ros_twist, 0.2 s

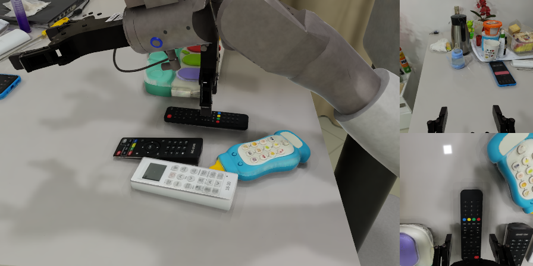R 362 103 60, -1 0 -100, 8 100 0, 59. L 572 224 207, 95 -15 -28, -16 -99 -1, 70. Camera 339 627 417, 6 -77 -64, -100 -8 1

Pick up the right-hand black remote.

right_twist: {linear: {x: -0.029, y: 0.011, z: -0.060}, angular: {x: 0.00, y: -0.04, z: 0.08}}
right_gripper: {position: 0.058}
left_twist: {linear: {x: 0.000, y: 0.000, z: 0.000}, angular: {x: 0.00, y: 0.00, z: 0.00}}
left_gripper: {position: 0.070}
